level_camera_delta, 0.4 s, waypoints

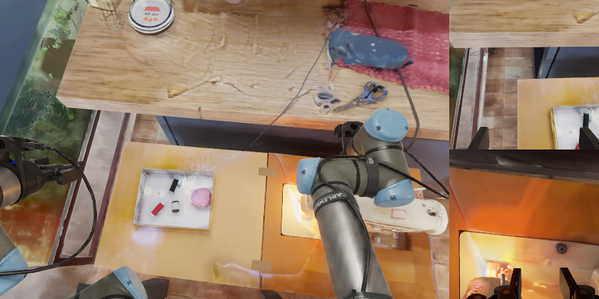R 310 845 222, 0 100 -7, 100 0 2, 40. L -414 635 208, 8 84 53, 99 0 -14, 87. Camera 985, -4 94 35, 100 4 0

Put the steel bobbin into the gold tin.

R546571487495489500499 L500500500500500500501
